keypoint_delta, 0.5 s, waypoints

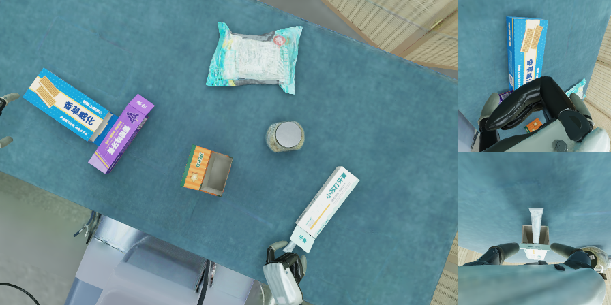R 157 1017 -192, 47 71 52, -78 5 63, 46, tips -6 94 117, -24 136 137, -25 77 86, -40 78 73, -56 70 69. L -483 886 123, 51 81 30, 40 -53 75, 102, tips 11 66 134, 25 156 140, 32 71 99, 44 75 81, 57 70 67. Camera 1086, 0 100 5, 100 0 0

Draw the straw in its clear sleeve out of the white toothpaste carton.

R498507500498497504504500497
